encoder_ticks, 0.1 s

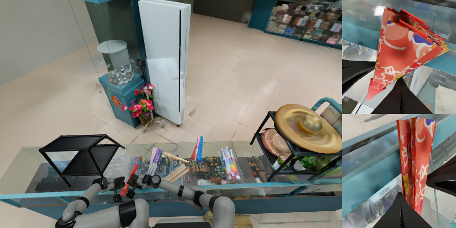R joints -18 -7 -66 -84 -67 -2 -58, 346 305 11, 12 57 -81, 32 75 58, 0. L joints -17 96 -39 -113 -78 -34 2, 347 356 22, 31 -29 -90, -9 94 -33, 0. Camera -74 32 1166, 68 -2 -73, -4 -100 -1
1839,1966,1300,1091,1280,2028,1391,0,1852,3140,1606,764,1164,1665,2066,0

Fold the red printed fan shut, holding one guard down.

1839,1970,1297,1090,1279,2035,1381,0,1861,3155,1590,758,1173,1690,2100,0
